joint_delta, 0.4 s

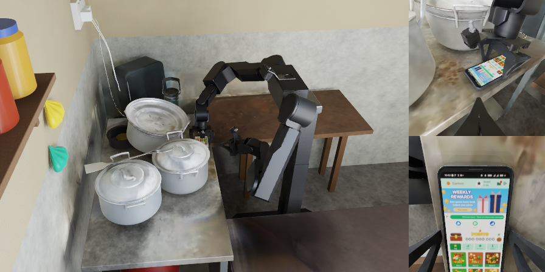R joints -60 46 90 -94 -54 32 57, 374 -178 19, 1 17 -99, 100 -4 0, 87. L joints 26 -20 -100 118 16 67 -25, 277 -52 86, 78 -54 -31, -57 -82 0, 0. Camera 525 1575 1268, -8 -82 -56, -100 9 0

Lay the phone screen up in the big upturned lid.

R500500500500500500500482
